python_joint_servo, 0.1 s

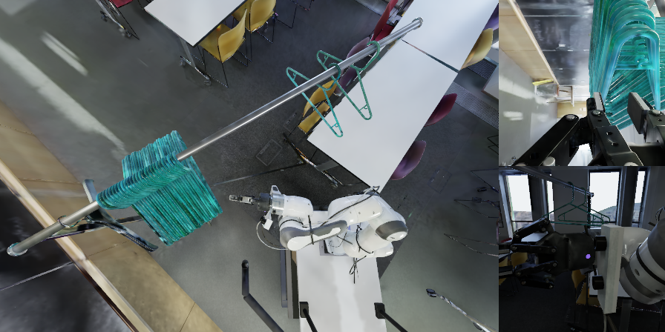R joints 3 40 90 -106 18 205 32, 738 -268 638, 99 -13 1, -1 0 100, 30. Camera 665 -274 1329, 0 -19 -98, -100 -1 0
arm.servo_j([0.051, 0.701, 1.575, -1.857, 0.317, 3.583, 0.564])
arm.gripper.move(0.030)

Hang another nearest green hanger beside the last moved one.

arm.servo_j([0.071, 0.667, 1.541, -1.827, 0.325, 3.557, 0.587])
